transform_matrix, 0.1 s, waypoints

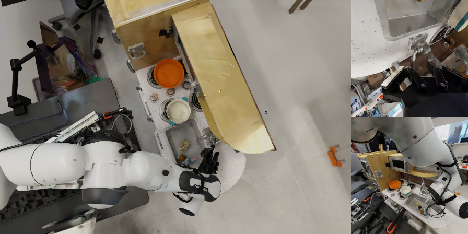R 703 -147 164, 62 57 -53, -24 79 57, 47. Camera 511 -135 1370, 5 16 -99, 96 -30 0
matrix: -0.747 -0.236 0.622 0.703 0.228 0.787 0.573 -0.147 -0.625 0.570 -0.534 0.164; gripper: 0.047

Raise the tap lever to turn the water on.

matrix: -0.755 -0.166 0.634 0.727 0.317 0.754 0.575 -0.142 -0.574 0.635 -0.517 0.144; gripper: 0.046
